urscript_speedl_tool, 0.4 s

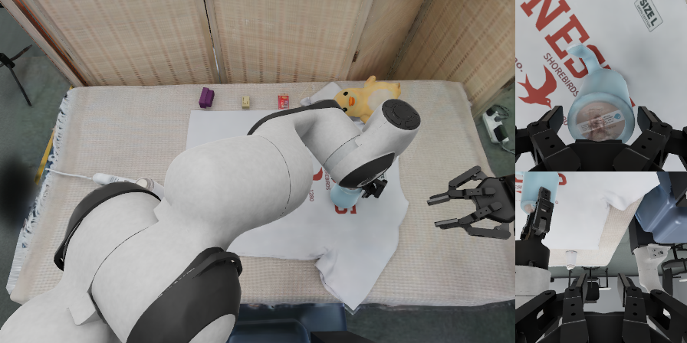R 333 558 154, -84 53 -9, 9 -3 -100, 36. L 224 756 284, -2 100 -2, 81 1 -58, 85. Camera 842, -3 92 40, 100 3 0

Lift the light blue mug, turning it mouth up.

speedl(in_tool([0.000, 0.000, 0.001, 0.00, 0.00, 0.00]), a=5) # right
rq_move(147) # right
speedl(in_tool([-0.001, 0.000, 0.000, 0.00, 0.00, -0.01]), a=5) # left
rq_move(120) # left
